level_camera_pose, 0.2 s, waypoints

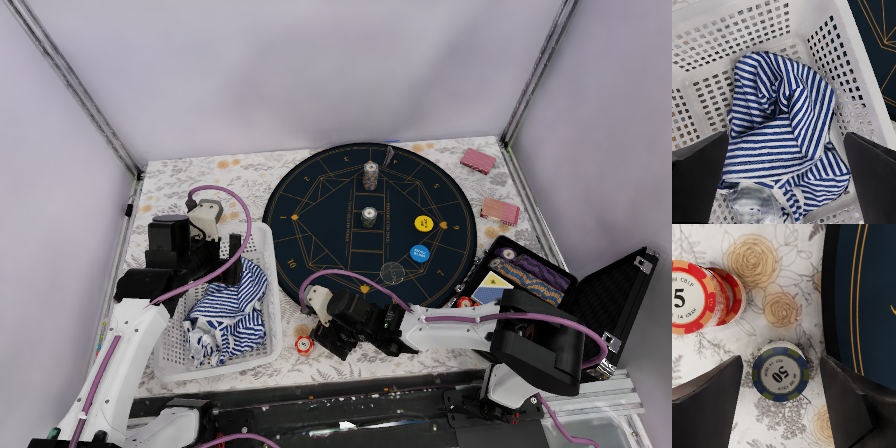R -30 900 279, -61 74 28, 42 1 91, 60. L -265 745 384, 16 71 69, 98 -3 -19, 88. Camera 930, -2 84 54, 100 2 0
R492725320439574528542501591060 L434686346516571569598497481088

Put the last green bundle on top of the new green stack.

R492725320439575527542501591060
